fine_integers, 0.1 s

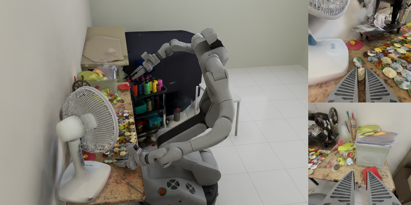R 283 -427 133, 81 15 -57, 18 -98 0, 35. L 434 355 20, 71 -49 -50, -57 -82 0, 19. Base. Camera 366 1553 1238, -10 -82 -56, -99 12 0
28284,-42704,13257,-27022,-2389,-14100,3474,43387,35478,1962,23792,-7434,13754,1932,0,0,0

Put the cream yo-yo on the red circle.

28266,-42693,13240,-27025,-2394,-14091,3578,43478,35620,2714,23791,-7437,13815,1340,0,0,-2
